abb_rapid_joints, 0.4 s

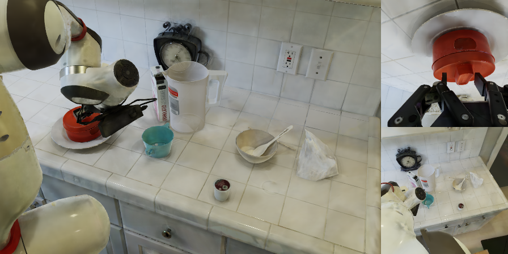R joints 49 9 -30 -134 89 147 -122, 540 254 94, 31 63 -71, -90 43 -2, 51. Camera -227 -342 771, 74 25 -62, 32 -95 0
MoveAbsJ [48.8,8.7,-29.6,-134.0,88.6,147.3,-121.8], vmax, fine, tool0;
g_MoveTo 50.6;

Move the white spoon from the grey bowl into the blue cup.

MoveAbsJ [46.3,-4.4,-30.7,-141.9,67.4,155.6,-89.7], vmax, fine, tool0;
g_MoveTo 50.4;
